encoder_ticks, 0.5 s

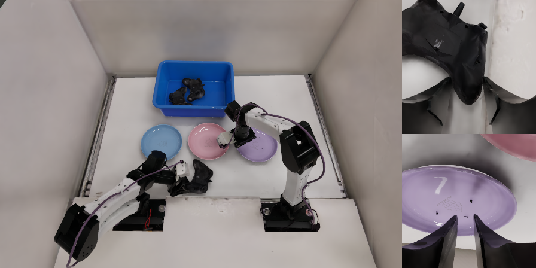R joints 33 110 80 -61 4 -83, 312 -153 54, 2 -7 -100, 90 43 -2, 21. L joints -30 44 8 -12 48 26, 91 115 37, 1 -88 -48, -97 -13 21, 46. Camera -175 39 967, 49 2 -87, 3 -100 -1
2426,3298,2957,1359,2097,1102,21,1702,2545,2139,1915,2600,2342,46

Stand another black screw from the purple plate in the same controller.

2408,3319,2953,1387,2081,1075,22,1702,2545,2139,1915,2600,2342,43
